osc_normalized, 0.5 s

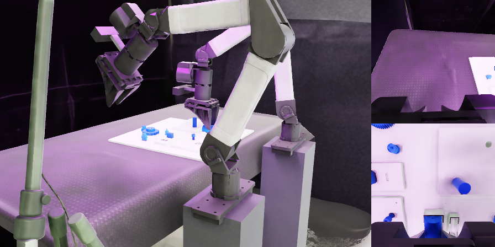R 254 -158 48, 6 1 -100, -1 -100 -1, 29. L 311 266 199, 75 -1 -67, 0 -100 1, 28. Camera -328 951 382, 51 -82 -25, -85 -53 0

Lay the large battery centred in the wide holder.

[-0.021, -0.002, -0.055, -0.004, -0.042, -0.001, 0.51, 0.000, 0.000, 0.000, 0.000, 0.000, 0.000, 0.26]
